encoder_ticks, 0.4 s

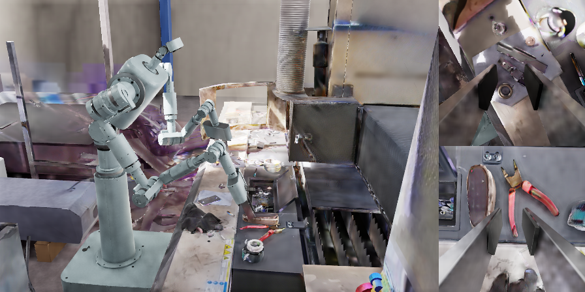R joints 159 -90 -72 -97 0 102 -19, 553 -395 58, 42 1 -91, 3 -100 0, 30. L joints -135 -106 142 -116 41 135 -88, 378 254 84, 19 36 -91, 88 -47 0, 40. Camera 573 -1774 844, -10 93 -34, 99 11 0
3859,1029,1228,945,2048,3203,1827,30,517,841,3666,726,2512,3583,1051,40

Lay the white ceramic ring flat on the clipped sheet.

3859,1029,1228,945,2048,3203,1827,29,517,841,3666,726,2512,3583,1051,81
